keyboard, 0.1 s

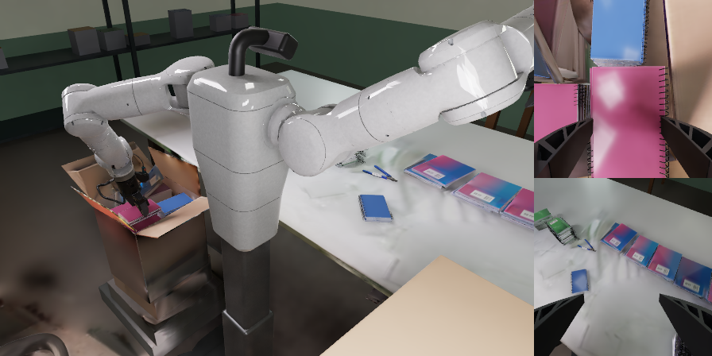R 546 330 874, 16 81 57, 96 0 -28, 89. L -468 865 1202, 13 98 14, 70 0 -71, 82. Camera 779, 0 52 86, 100 0 0

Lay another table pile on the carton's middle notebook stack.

L> f5 w1 x41
